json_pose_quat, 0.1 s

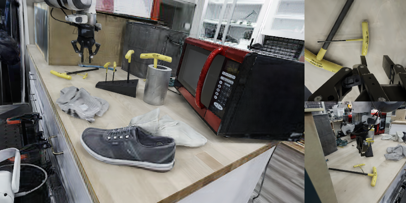R 456 277 95, 3 -1 -100, 87 -50 3, 33. Camera 141 -653 306, 60 71 -37, 79 -59 17
{"arm": {"position": [0.456, 0.277, 0.095], "rotation": [0.009, 0.866, 0.501, 0.011], "gripper": 0.033}}

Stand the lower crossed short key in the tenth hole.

{"arm": {"position": [0.455, 0.277, 0.081], "rotation": [0.000, 0.881, 0.474, -0.002]}}
